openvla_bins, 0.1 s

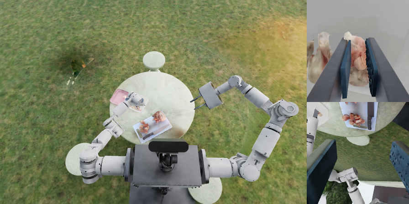R 290 20 1146, -67 46 58, 40 88 -24, 51. L -144 44 1519, 9 32 94, 99 4 -11, 13. Camera 1355, -2 -50 -87

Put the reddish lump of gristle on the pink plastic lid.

128 128 128 128 128 128 135 128 126 124 128 128 128 0
